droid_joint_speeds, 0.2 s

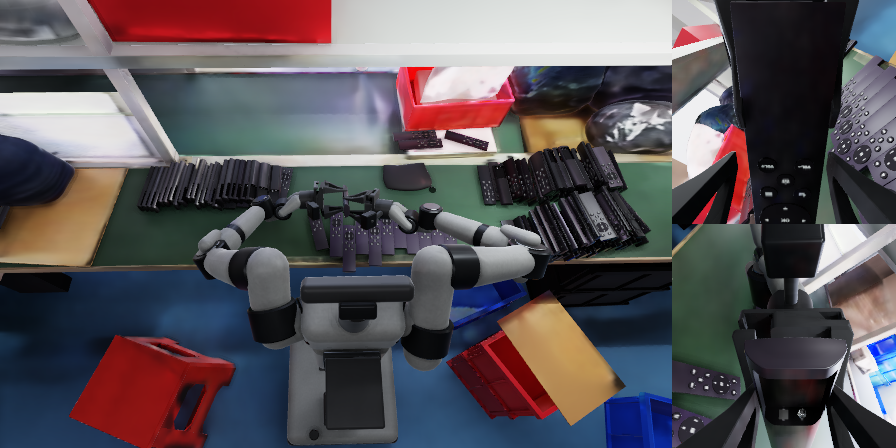R joints -42 63 -69 -113 -10 -30 -1, 379 -16 210, 28 93 -23, 62 0 79, 41. L joints -32 38 -51 -76 -6 -66 -19, 413 -8 186, -2 -100 1, -61 0 -79, 58. Camera -184 47 1194, 45 -3 -89, -4 -100 1

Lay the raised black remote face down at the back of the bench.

[-0.01, 0.05, 0.01, 0.04, -0.01, -0.09, -0.02, 0.64, -0.04, 0.07, -0.02, -0.01, 0.03, 0.00, -0.03, 0.36]
